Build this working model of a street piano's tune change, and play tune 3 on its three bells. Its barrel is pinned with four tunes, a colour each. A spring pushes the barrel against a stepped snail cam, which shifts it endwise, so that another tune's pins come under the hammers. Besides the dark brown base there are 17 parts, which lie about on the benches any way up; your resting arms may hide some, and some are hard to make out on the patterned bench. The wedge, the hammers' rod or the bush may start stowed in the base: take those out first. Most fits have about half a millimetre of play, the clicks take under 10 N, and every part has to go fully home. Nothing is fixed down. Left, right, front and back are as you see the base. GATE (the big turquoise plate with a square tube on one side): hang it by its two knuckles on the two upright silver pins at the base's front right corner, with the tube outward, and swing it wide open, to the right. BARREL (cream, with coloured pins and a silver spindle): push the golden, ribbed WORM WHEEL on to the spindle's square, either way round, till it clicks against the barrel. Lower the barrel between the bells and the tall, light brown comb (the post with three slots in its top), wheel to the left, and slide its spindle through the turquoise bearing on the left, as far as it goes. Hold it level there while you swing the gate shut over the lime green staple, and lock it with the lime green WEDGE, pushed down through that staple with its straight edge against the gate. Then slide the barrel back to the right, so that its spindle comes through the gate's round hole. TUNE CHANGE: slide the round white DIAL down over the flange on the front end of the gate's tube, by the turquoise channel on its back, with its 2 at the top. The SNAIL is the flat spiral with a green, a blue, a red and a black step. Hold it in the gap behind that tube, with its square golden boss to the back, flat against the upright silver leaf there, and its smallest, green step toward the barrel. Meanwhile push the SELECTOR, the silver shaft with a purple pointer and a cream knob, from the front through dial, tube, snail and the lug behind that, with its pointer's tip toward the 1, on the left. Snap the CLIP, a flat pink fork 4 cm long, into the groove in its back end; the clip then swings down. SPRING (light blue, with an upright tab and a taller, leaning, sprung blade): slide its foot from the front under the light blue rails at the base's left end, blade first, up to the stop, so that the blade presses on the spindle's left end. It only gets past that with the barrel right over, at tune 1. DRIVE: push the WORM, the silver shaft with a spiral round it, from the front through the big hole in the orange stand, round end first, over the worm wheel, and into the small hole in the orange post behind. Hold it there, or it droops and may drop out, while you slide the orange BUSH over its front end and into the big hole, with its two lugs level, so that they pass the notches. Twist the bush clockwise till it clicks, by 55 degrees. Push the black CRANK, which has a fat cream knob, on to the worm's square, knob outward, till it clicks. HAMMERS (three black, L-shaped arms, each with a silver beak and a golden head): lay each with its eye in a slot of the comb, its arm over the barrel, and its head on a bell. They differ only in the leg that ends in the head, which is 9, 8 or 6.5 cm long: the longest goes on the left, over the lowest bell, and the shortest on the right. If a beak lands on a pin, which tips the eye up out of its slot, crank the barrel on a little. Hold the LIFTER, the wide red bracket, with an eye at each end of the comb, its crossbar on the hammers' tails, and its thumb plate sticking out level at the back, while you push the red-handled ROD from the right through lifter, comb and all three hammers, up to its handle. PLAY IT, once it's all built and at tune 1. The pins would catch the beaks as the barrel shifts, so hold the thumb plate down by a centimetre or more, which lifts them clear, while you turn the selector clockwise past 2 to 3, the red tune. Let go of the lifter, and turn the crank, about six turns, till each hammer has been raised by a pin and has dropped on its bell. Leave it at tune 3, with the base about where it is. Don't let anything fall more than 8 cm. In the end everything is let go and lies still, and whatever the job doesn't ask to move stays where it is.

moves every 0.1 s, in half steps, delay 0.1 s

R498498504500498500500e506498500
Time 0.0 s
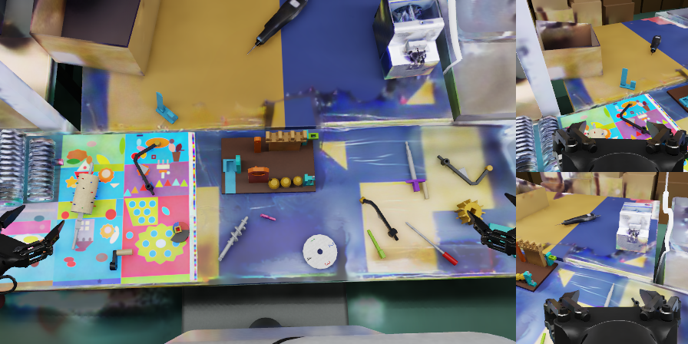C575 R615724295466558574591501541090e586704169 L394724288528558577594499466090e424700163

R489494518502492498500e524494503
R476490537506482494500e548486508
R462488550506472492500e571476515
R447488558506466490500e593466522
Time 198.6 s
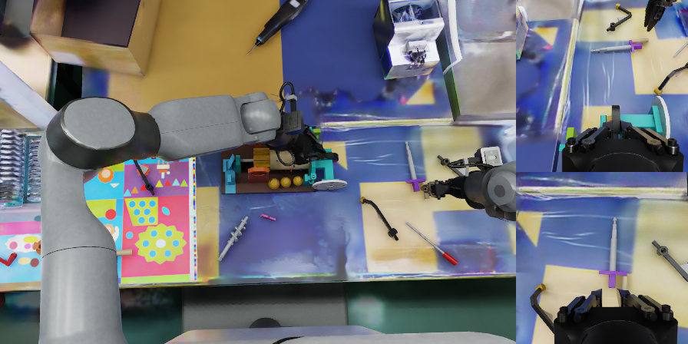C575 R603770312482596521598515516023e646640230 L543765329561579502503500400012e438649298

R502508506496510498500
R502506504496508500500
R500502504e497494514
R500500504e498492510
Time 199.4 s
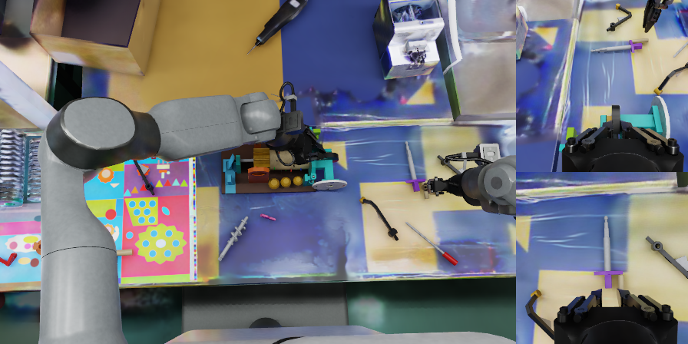C575 R604771312484597519599514509023e646640233 L543765329561579502503500400012e438649298

hold
hold
hold
R496522504500500498500
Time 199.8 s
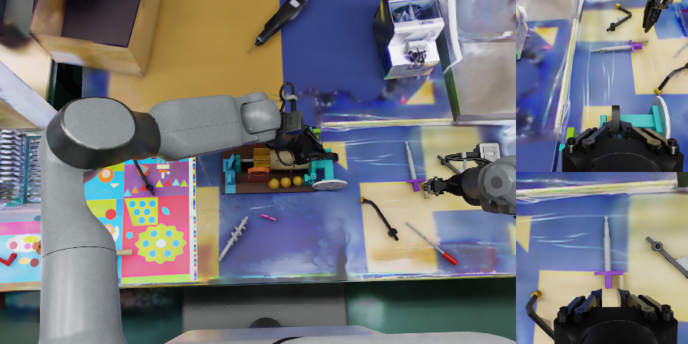C575 R604771312484597519599514509023e645640234 L543765329561579502503500400012e438649298

R494538508502498496500
R492542504
R496536500
R496530502
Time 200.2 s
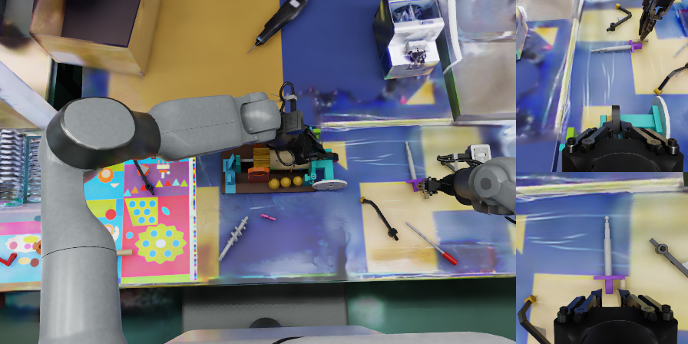C575 R603777314485597520599513510023e644642238 L543765329561579502503500400012e438649298

R498526500498500498500
R498518500
R498514500e493496520
R498514500e495494520
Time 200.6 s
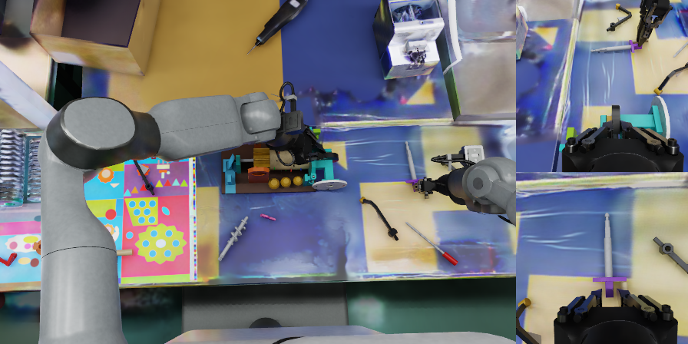C575 R602781315486597520599512509023e643643242 L543765329561579502503500400012e438649298

R498510504
R498508506
R500510502
R500510500
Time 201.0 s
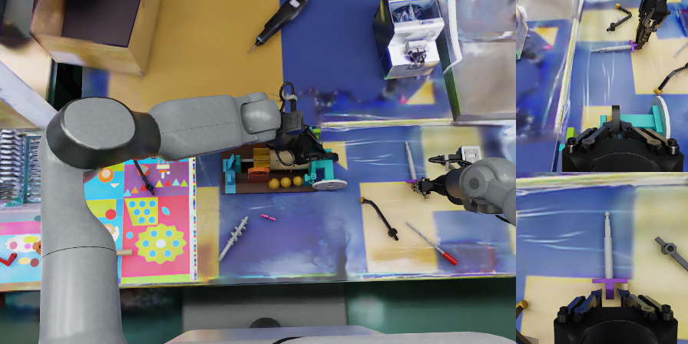C575 R602783316486597520599512509023e642643244 L543765329561579502503500400012e438649298

R500508496500500500476
R498504498500500500476
R500502496500500500487
R500502496500500500488
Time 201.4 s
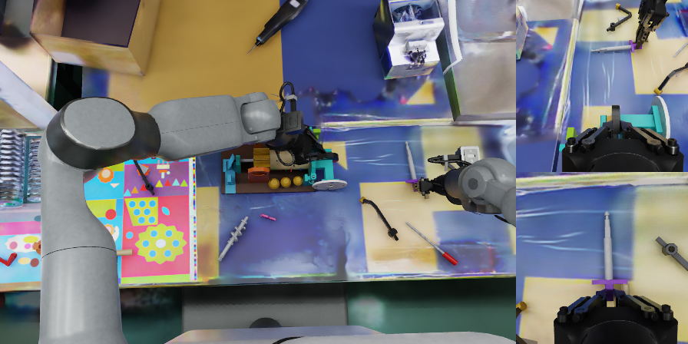C575 R602784316486597520599512509012e642643245 L543765329561579502503500400012e438649298

R500502496500500498488
R500502496498500498488
R500502496
hold
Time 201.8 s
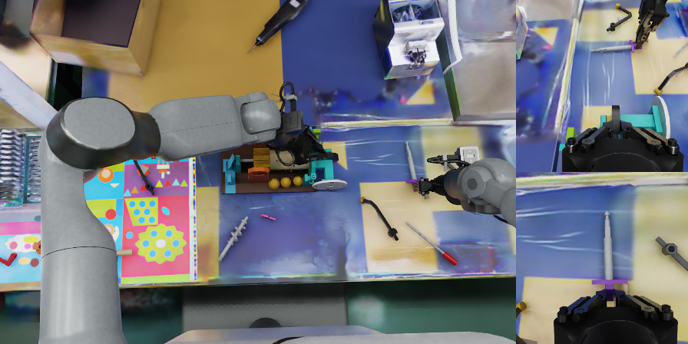C575 R602784316487597520599512509012e642643245 L543765329561579502503500400012e438649298

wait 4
R500472498
R500444498
R501412514
R501396520506502502490
